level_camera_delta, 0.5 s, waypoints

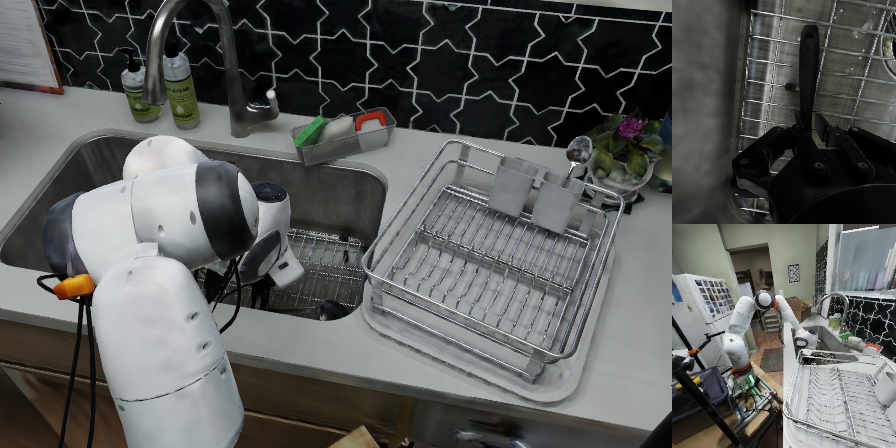R -164 1040 713, -14 99 -4, 5 5 100, 25. Camera 848, 0 73 68, 100 0 0

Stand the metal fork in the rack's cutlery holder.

R500498497500500500516
